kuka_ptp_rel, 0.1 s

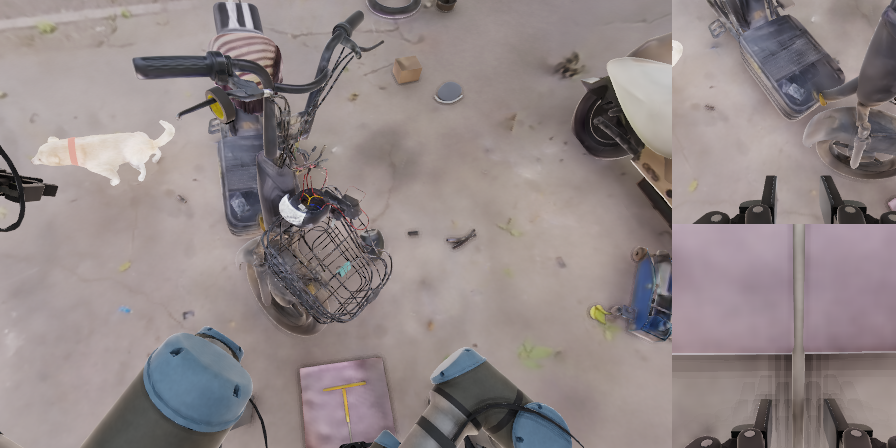R joints 48 -181 -117 29 91 129, -170 -50 29, 0 0 -100, 16 -99 0, 37. L joints -31 -71 -91 -103 65 80, 394 560 942, 42 -17 -89, -37 -93 0, 32. Camera 77 21 1467, 43 1 -90, 2 -100 0

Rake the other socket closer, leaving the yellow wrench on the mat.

R: GRIP(37.1)
L: GRIP(31.4)
